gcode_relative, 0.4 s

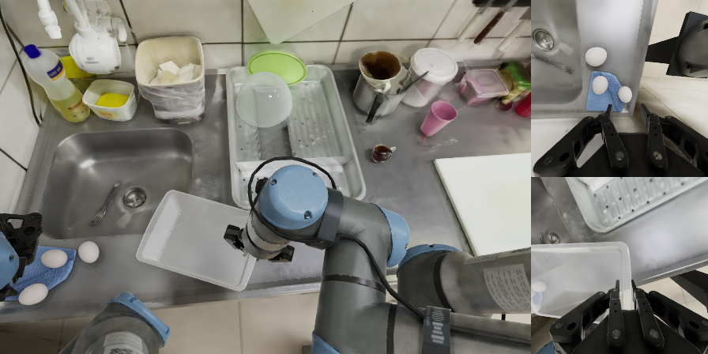R 240 -25 247, 6 14 -99, -37 -91 -15, 22. L 237 441 236, -15 15 -98, -98 -11 14, 56. Camera 72 0 871, 48 -10 -87, -10 -99 6

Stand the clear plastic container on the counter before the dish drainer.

T1 G91 G1 X-1.8 Y-3.6 Z13.2 A0.0 B0.0 C0.0 S0.1
T2 G91 G1 X0.0 Y0.0 Z0.0 A0.0 B0.0 C0.0 S56.3
